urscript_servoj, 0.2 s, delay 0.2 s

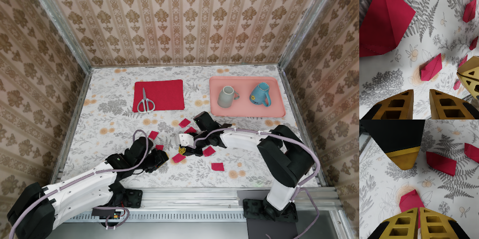R joints 43 106 57 -9 -42 -49, 203 57 52, -21 74 -64, 96 28 1, 0. L joints -42 51 15 -14 12 -75, 161 126 45, 35 -56 -75, 40 -64 66, 14. Camera -93 20 851, 49 6 -87, 8 -100 -2
servoj([0.7519, 1.8574, 0.9869, -0.1606, -0.7385, -0.8605]) # right
rq_move(255) # right
servoj([-0.7409, 0.8860, 0.2560, -0.2395, 0.2037, -1.3121]) # left
rq_move(215) # left

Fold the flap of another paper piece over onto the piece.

servoj([0.7629, 1.8908, 0.9505, -0.1056, -0.6990, -0.8310]) # right
servoj([-0.7586, 0.9897, 0.1984, -0.0703, 0.2011, -1.3141]) # left
rq_move(214) # left
